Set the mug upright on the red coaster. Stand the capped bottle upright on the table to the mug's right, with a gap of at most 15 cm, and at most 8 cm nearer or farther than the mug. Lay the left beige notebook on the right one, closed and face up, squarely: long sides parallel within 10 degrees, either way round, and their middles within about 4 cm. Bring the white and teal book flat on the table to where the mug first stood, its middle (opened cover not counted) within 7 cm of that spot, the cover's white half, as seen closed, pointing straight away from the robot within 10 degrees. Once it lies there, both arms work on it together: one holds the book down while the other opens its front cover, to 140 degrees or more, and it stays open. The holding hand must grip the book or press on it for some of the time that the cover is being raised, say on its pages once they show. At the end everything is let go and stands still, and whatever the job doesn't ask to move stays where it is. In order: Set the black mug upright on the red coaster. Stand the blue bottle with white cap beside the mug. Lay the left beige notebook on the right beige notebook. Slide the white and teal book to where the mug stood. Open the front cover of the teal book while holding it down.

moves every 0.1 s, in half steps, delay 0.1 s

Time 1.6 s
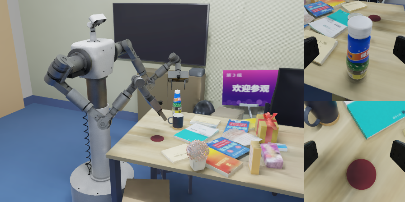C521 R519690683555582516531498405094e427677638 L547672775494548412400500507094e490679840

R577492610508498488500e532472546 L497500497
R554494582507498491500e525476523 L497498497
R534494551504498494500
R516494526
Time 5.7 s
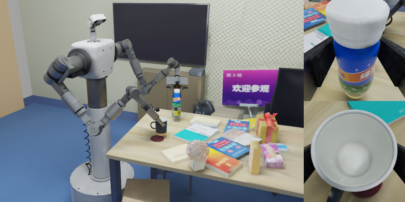C521 R509701671560577520531500405077e412686619 L541674731493548412400500508048e485683810

R475524473 L489492425
R493526494 L494494455
R500512500 L499498479
L498498494
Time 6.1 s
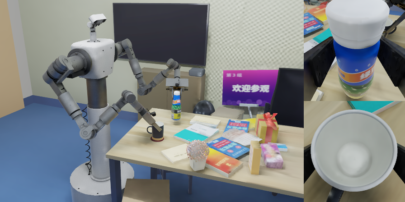C521 R506705668560577520532500405077e406688615 L539673720492548412400500509048e485682802

Le503500509
Le503500509
hold
hold
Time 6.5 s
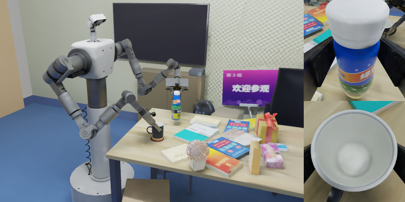C521 R506705668560577520532500405077e406688615 L539673719492547412400500509048e485681802

hold
R501500502500500500518 L498500482
R501500502500500500518 L496500465500502500500
R497492499500500500506 L490498427
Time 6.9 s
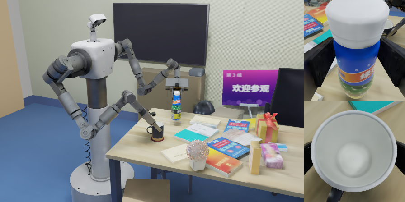C521 R506705668560577520532500405095e406688614 L538673716492548412400500509048e485681799

R495484498 L487498396e502488465
R487456494 L484498382497502499500e508486469
R479432489500498500500 L485500380499504498500
R477434460492482501500 L484498376
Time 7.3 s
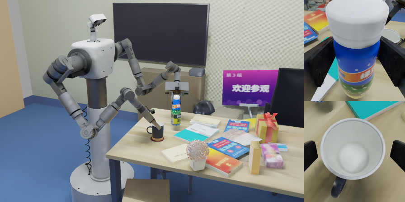C521 R503696667560577521533500405095e409685610 L536673692490547412401500511048e486678792

R477444432486468503500 L483496374e517470460
R479458397481454505500 L478498378e524468472
R477468374476442505500 L479500384500504500500
R477472363476442505500 L469502392
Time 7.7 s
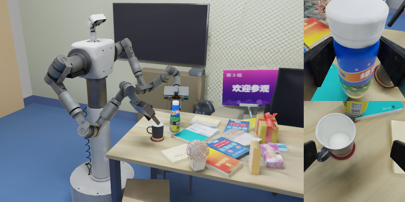C521 R498687647549582529565488425095e413674594 L532673665489547413401500512048e487672781

R477472363475440507500 L458500398
R478472365475440507500e506434430 L446504407e506480476
R478470365474440505500e510438445 L438506414500502500500e510484488
R479472373476442505500 L429510428
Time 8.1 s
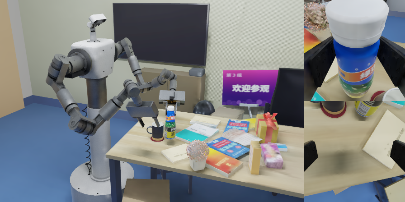C521 R493681618530590531592480467095e413659575 L521675644488548413401500513048e486667772

R480472377477446506500 L420512434500502500500
R485480412482462504500 L413512436e487498483
R491486446490478502500e513484500 L411514439500502500500e504494494
R495494474496490501500e515506518 L418518445
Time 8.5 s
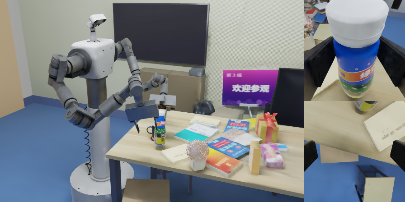C521 R489676598519595526598480500095e415649567 L502676630487547413401500515048e483665767

L421518448499504498500
L447526466e514488497
L475538484e508498505
Re511512519 L493528494
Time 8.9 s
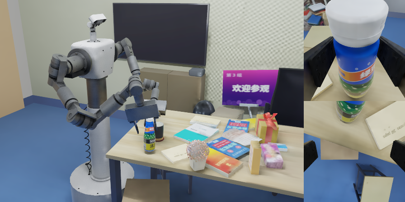C521 R489676597518595527598481500095e416650570 L491682622486547413401501516048e484664765

Re513516523 L497520499
L500510500
L500504500
hold
